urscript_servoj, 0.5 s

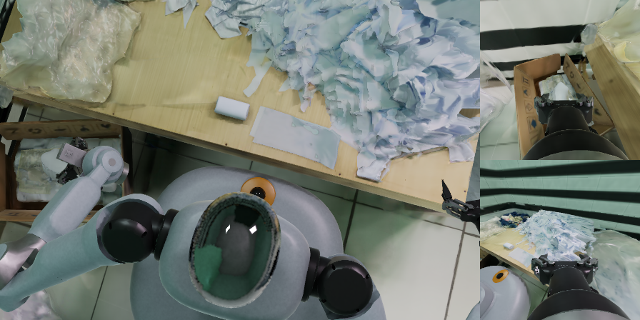R joints -144 49 112 123 58 -29 -46, 305 -442 614, 75 33 -57, 40 -92 0, 102. L joints 112 -43 -36 -115 -99 -22 -74, 153 542 249, 6 57 -82, 100 -10 0, 89. Camera -53 -19 2115, 17 5 -98, 26 -97 0
servoj([-2.5096, 0.8501, 1.9507, 2.1401, 1.0059, -0.5043, -0.8085]) # right
rq_move(0) # right
servoj([1.9620, -0.7433, -0.6347, -2.0149, -1.7255, -0.3858, -1.2971]) # left
rq_move(33) # left

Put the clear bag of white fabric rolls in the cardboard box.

halt
